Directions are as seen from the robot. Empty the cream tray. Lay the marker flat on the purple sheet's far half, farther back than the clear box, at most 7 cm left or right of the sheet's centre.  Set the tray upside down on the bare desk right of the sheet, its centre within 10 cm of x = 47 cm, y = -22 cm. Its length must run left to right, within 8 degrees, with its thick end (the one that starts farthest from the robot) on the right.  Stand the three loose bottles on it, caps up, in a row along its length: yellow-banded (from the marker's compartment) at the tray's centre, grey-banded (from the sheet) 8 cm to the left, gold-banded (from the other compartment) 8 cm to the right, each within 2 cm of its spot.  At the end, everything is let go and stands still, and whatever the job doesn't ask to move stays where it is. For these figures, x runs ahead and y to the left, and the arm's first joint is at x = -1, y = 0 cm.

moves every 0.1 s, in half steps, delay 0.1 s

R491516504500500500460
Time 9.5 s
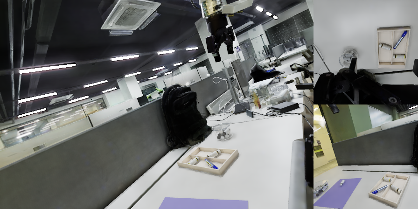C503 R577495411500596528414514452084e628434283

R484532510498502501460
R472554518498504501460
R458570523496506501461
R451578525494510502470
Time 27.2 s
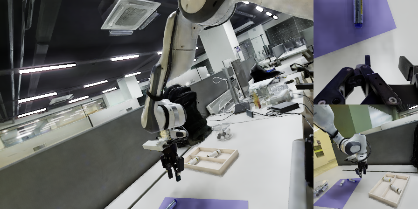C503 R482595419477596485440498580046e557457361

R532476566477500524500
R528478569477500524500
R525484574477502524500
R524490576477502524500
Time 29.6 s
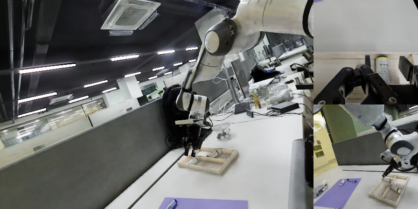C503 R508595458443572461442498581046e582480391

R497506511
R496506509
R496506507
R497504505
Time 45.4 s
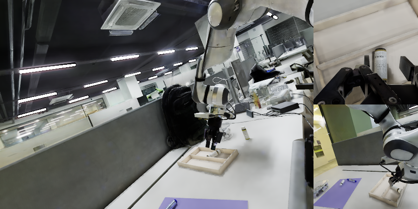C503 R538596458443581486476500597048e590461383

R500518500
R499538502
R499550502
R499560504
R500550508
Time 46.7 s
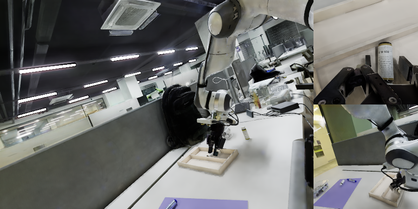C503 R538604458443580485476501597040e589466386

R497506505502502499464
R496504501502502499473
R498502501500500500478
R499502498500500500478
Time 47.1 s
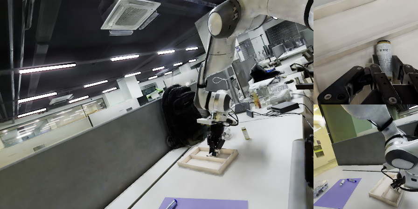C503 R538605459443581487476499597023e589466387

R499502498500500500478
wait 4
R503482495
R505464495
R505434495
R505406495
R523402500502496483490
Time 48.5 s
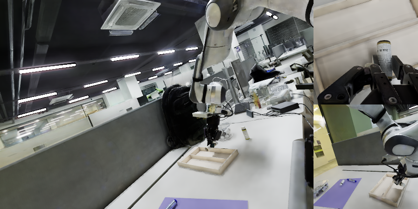C503 R541594463454588489472497596023e587460382

R557464504512494441490
R560466507514494441490
R563466511516494442490
R565466512518496444490
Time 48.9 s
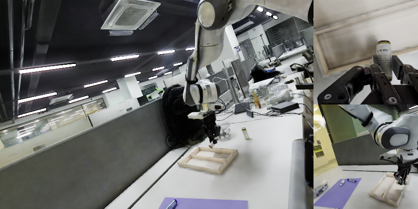C503 R548593466481598494466499594023e578457377

R566464514521496445490
R566466516521496445490
R564468516521496445490
R563472521523496445490
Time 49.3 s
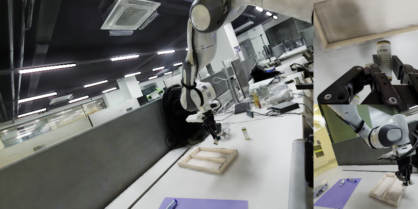C503 R556591469508600503461500592023e569457372

R562478525525494444490
R563482529527494445490
R564482531527494445490
R564482531529494445490
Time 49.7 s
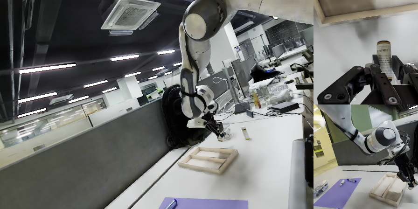C503 R563590472532594514456502590023e560461367

R562480533532494446490
R561482536532494446490
R559482536534492446490
R555494537534492448490
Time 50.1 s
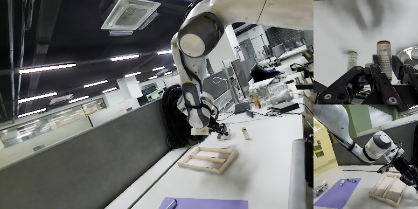C503 R571591475553580526453503588023e549469363

R552502540534492448490
R536512536527494462490
R521514534523496476490
R509508533517498485490
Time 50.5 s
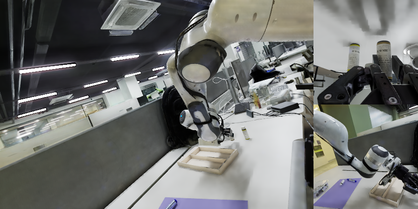C503 R578597476567564536450504586023e540482359

R504494532513498493490
R500500500500500500490
hold
hold
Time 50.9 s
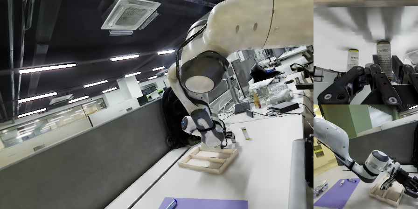C503 R579600476569562538449504586023e538488359

hold
R500500500500500500526
R500500500500500500526
R500500500500500500525
R501492504500500500517
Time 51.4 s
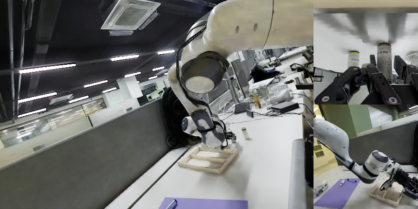C503 R579602476569562538449505586035e538488359

R500484506502502501509
R500482506
R498484507
R497486503
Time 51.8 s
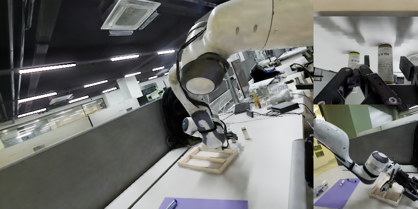C503 R579602476569561538448505586048e538489359

R496492501
R497494497
R499498496
R503500495
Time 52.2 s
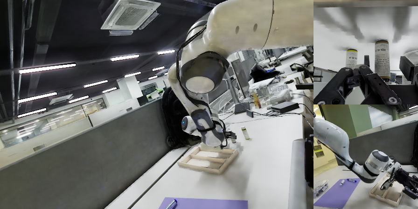C503 R578600477569562539448503586048e538488359

R503500495
R505498495
R493486487
R481472482
R466454474498500499500
R454438464498498499500
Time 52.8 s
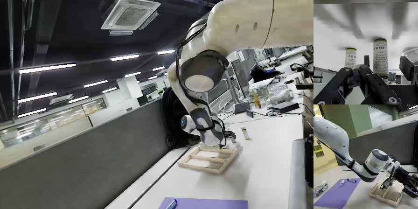C503 R577599477568562539449503586048e538486358

R454442466493482504492
R460452471488468509492
R472466478485456514494
R481476484482452517500
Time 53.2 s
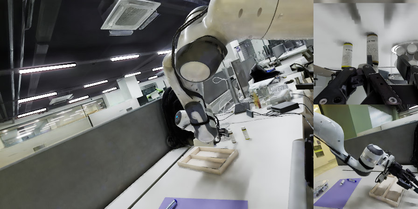C503 R569592475563565542443502582040e538479354

R484480486479450516500
R480484485477448516500
R474486486475448517500
R469490485473446517500
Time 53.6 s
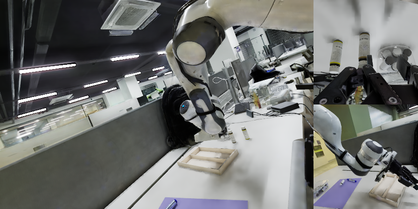C503 R566590475546573550426502567040e543470355

R467490486473446515500
R468488488473446515500
R468488488474446513500
R468488488474446511500
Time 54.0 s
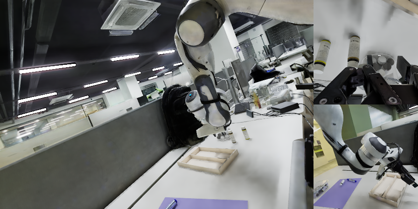C503 R562589475528582549412502547040e554460361

R468490488473444509500
R468492488473444507500
R470494489474444505500
R473496492474446503500
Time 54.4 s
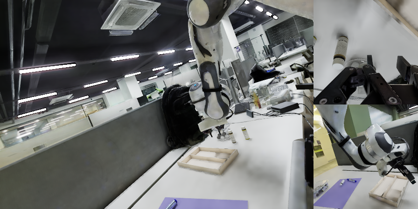C503 R556587475511590543403500524040e571453368

R476502494473446499500
R476508494472448497500
R474516494470448495500
R471522493470450495500
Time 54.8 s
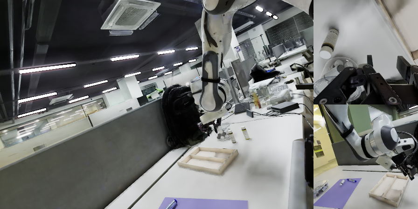C503 R553584475500594534400500498040e586450373

R469528493469450493500
R468536496469450493500
R468544498469450493500
R467552500469450493500
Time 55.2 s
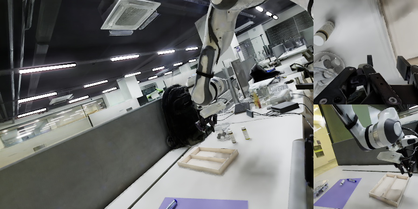C503 R549582474497598521403502474040e593451376

R469558502469450492500
R472562503471450491500
R476570504476462494500
R482574503481472497500
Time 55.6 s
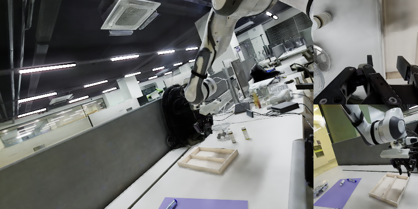C503 R546584474498600508413502451040e595456381

R490574501485482498500
R494570500487486497500
R495558497491490498500
R495552497493494498500
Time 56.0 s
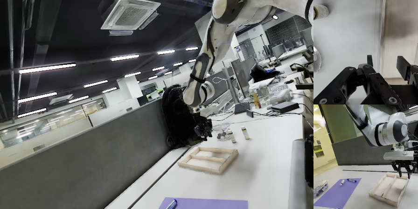C503 R544589475499600503417501444040e594461384

R497552495493496498500
R497554495493496498500
R498556494495496497500
R498552494495496497500
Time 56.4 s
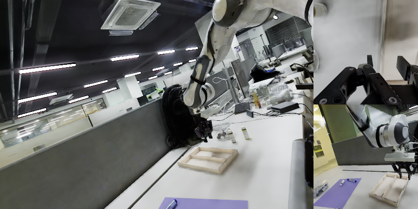C503 R544591475498600502418500443040e594463385

R498546494495496497500
R497542497497496497500
R497540497
R499540496
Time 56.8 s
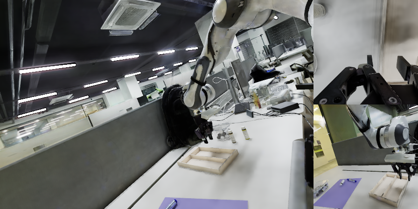C503 R544592475498600501418499443040e594464386

R499540496
R499536498
R502526501
R503512503
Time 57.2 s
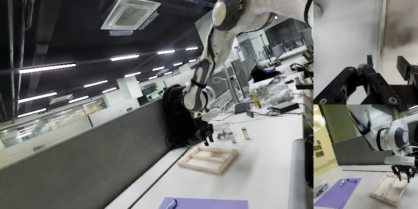C503 R544596474499600500419499442040e593466387

R503502505
R503494503
R502492501
R501494498
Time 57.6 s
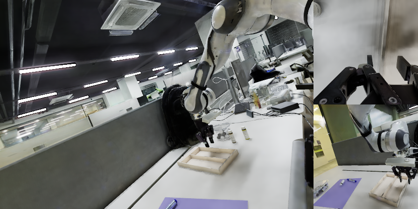C503 R544598475500600500419500441040e593467388

R503496495
R502496493
R502496493
R502496493
R502496493
R502496493
R502496493
R502496493
R503498495
R501498496
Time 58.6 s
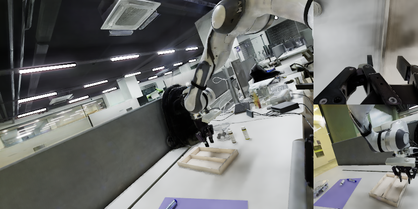C503 R544597475500600500419500441040e593467388

hold
hold
hold
hold
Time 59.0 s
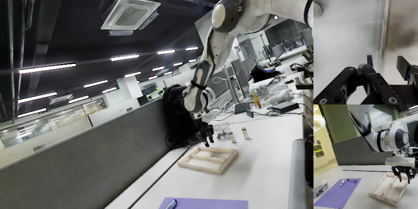C503 R544597474500600500419500441040e593467387

hold
R501520502
R501540502
R499554502
R495562505
R490556509
R487546514
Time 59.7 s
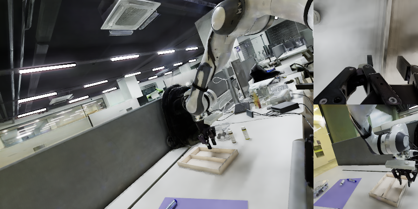C503 R546602472501600498419500441040e592468388

R486532518
R485524522
R485518522
R485518522
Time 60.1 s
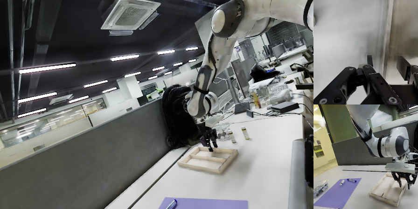C503 R546604471501600498419500441040e592470389

R485518522505500503460
R485518522505500503460
R489516519503500503464
R491514515502502501473
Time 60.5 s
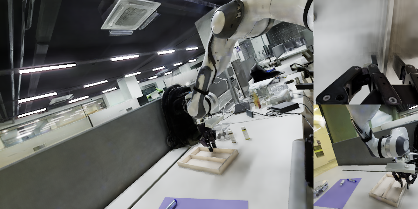C503 R545605472501600499419500441023e592471389

R496508509501502502482
R497502505500502500490
R501500502500500500495
R499500498500500500495
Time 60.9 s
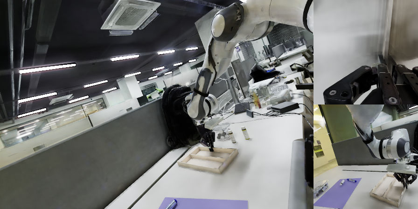C503 R544607474500600500419500441005e591473390

R501500498500500500495
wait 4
R502482493499502498495
R505462488501504496495
R514440476507512488495
R523416463511520481495
R535404445515528471495
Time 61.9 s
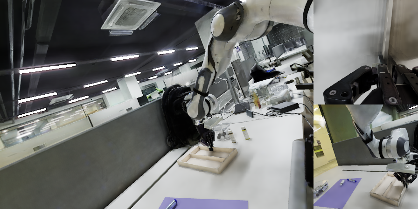C503 R544605475502600502418502444005e590471389

R543398433516532467495
R548400423517536463495
R555404418515538461495
R560408414514540459495
